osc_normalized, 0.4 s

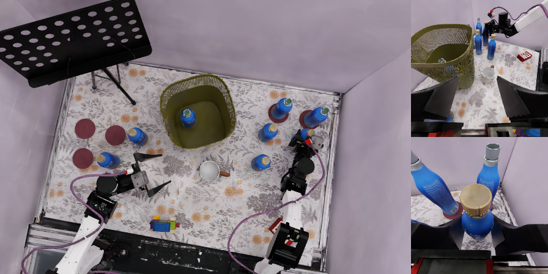R 570 -412 129, 96 -18 -20, -18 -98 0, 52. L 342 90 308, 49 -87 -10, -87 -49 -4, 87. Camera 300 -60 1547, 14 2 -99, 16 -99 0

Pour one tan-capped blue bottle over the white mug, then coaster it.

[-0.002, 0.004, -0.017, 0.007, 0.009, 0.000, 0.71, -0.270, -0.139, -0.414, -0.034, -0.004, -0.400, -1.00]
